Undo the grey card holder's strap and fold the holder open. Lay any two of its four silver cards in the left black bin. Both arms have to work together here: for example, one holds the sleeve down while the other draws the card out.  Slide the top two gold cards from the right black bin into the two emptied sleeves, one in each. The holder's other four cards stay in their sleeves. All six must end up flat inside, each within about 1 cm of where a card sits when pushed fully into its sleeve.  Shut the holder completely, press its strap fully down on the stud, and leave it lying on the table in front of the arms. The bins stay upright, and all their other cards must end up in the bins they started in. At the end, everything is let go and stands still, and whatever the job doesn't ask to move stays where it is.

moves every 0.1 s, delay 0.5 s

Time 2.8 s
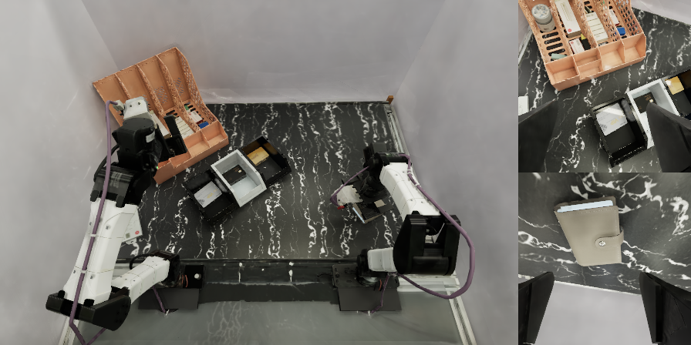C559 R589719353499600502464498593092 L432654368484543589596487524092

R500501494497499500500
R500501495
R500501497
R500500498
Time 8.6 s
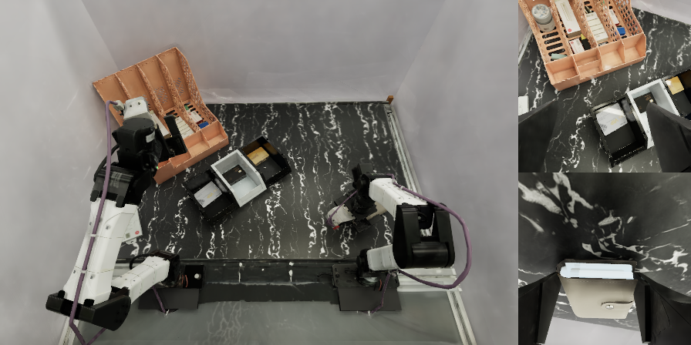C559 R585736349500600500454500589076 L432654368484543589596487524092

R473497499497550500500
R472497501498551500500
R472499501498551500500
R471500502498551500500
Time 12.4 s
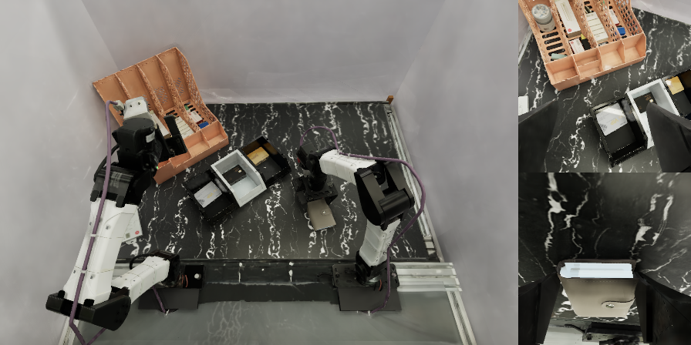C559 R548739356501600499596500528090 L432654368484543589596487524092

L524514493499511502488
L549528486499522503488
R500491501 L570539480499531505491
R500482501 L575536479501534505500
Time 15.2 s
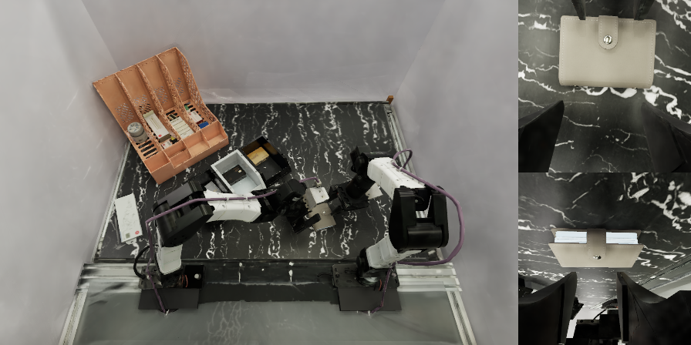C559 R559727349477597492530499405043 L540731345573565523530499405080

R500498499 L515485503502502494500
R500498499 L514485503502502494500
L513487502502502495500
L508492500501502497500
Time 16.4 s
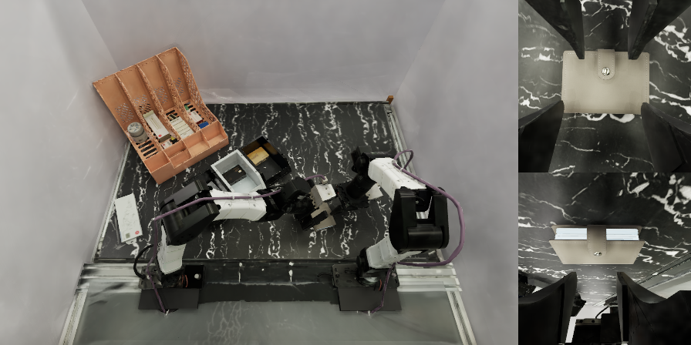C559 R559726348475597492528499404043 L546727346577560523529500404080

R494510498 L511499502
R494514498 L509505501
R494515498 L505510500499499503500
R494516498 L505512501499498503500
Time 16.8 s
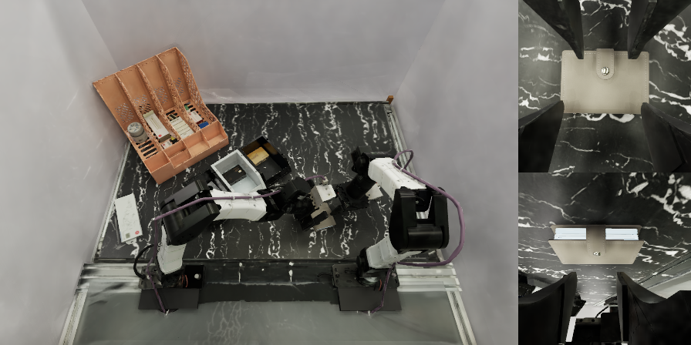C559 R559726348475597491528499404043 L546727347577559523528500404080

R494516498 L502513500499498503500
R495516499 L500512500499498503500
R496515499 L499510501499498502500
R497515498 L498508503
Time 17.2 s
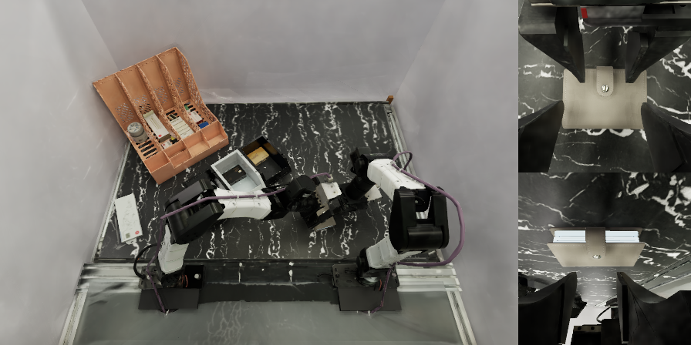C559 R558728348476597492527499404043 L551725348579557522527500404080

R497514498 L498506503
R497514497 L498505503
R497514497 L498505503
R497514496 L498506503
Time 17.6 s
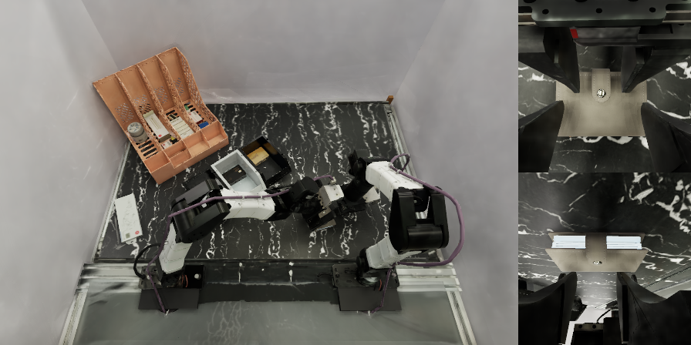C559 R557730348476597494527501404043 L552729347578559521526500404080

R497513496 L498505503
R497511496 L498504503
R497510496 L497504502
R497510496 L497504502
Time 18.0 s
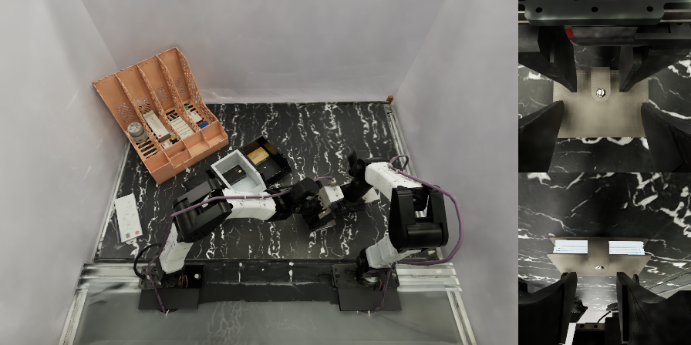C559 R557732348475597494527501404043 L552730347577560521526500404080

R497510496 L497504502
R498508496 L497504502
R499505498 L496504502
R499503499 L496505501
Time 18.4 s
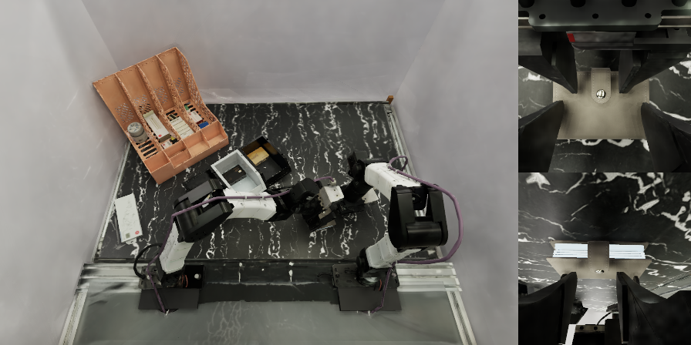C559 R557733349475597494527501404043 L553730347578559521526500404080

R499503498 L496505500
R499503498 L497505499
R499503498 L497504499
R499503498 L499502499
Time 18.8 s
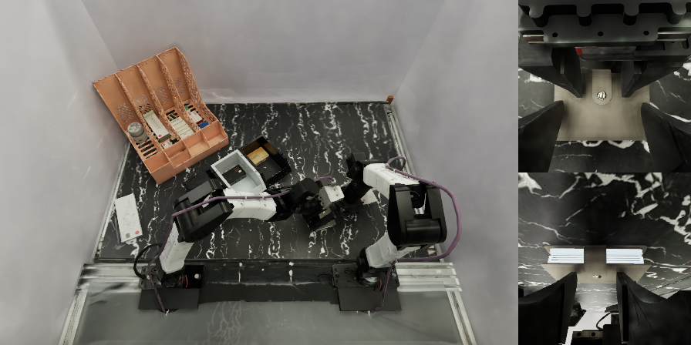C559 R557734348476597492528499404043 L553730348578559522527500404080

R499503498 L499502499
R499503498 L499501499
R499503498
R499503498
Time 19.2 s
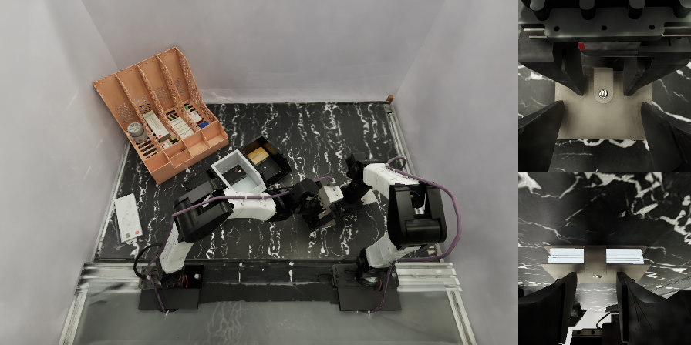C559 R557734348476597492528499404043 L552731348577559523528500404080

R499503498
R499503498
R499503498
R499503498
R499503498
R499503498 L499503499
R499503498 L499504499
R499502498 L499504499
R499503498 L499504499
R499503498 L499504499
R499503498 L499504499
R499503498 L499504500
R499503498 L499504500
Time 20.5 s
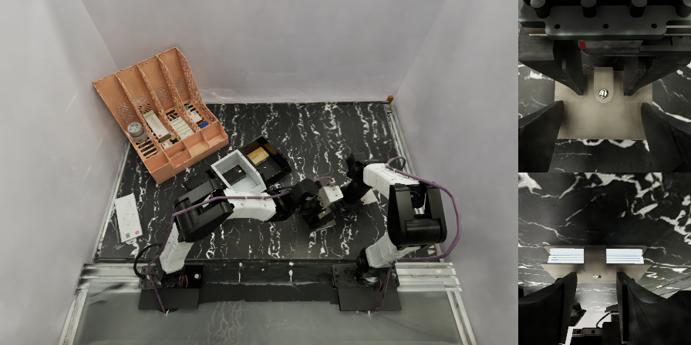C559 R557734348476597492528499404043 L552731348577559523528500404080

R499503498 L499504500
R499503498 L499504499
R499503498 L499504499
R499503498 L499503499
R499503498 L499503499
R499503498 L499503499
R499503498 L499503500
R499503498 L499505500
R499503498 L499506500
R499503498 L499506499
R499503498 L499506499
R499503498 L499506499
R499503498 L499506499
R499503498 L499506499
R499503498 L499506499
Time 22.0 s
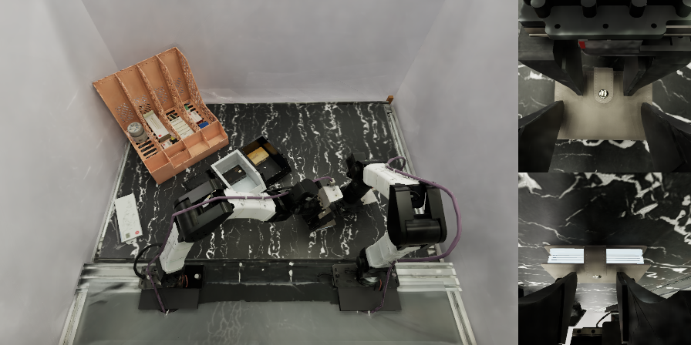C559 R557734348476597492528499404042 L552731348578559523528500404080

R499503498 L499506500
R499503498 L499506500
R499503498 L499506500
R499503498 L499506499
R499503498 L499506499
R499503498 L499506499
R499503498 L499506500
R499501498500500500495 L499506500
R499500498500500500495 L499506500
R499500498500500500495 L499506499
R500501498500499499490 L499506499
R500501498500499499495 L499506499
R500501498500499499490 L498506500
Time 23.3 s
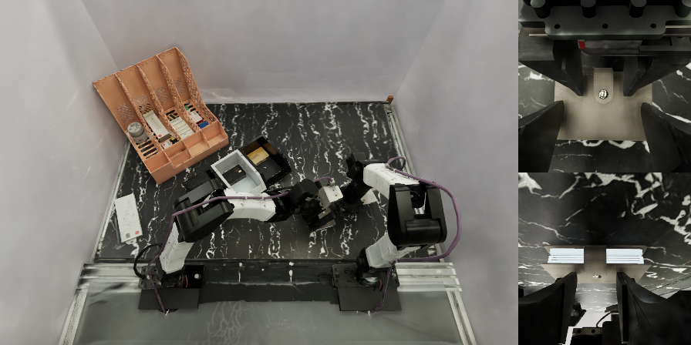C559 R557734348475597493528500404042 L552731348578558523528500404080

R501500499500499499490 L498506500
R501500499500499499495 L498506500
R501500500500500499490 L498506499
R501500500500500499490 L498506499
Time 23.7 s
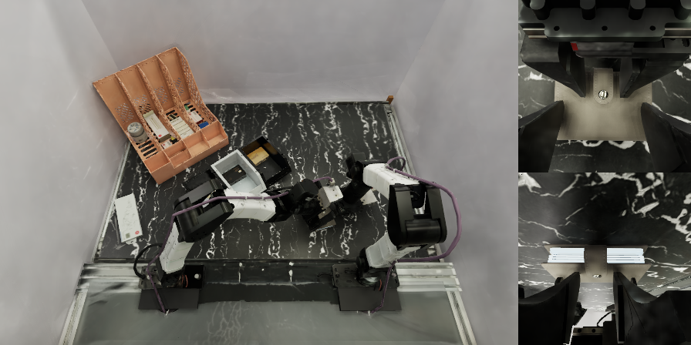C559 R556734348475596492527500404032 L553731348578558523528500404080

R501500500500500499495 L498506499
R502500498500499499490 L498506500
R502500498500499499495 L498506500
R502500498500499499495 L498506500
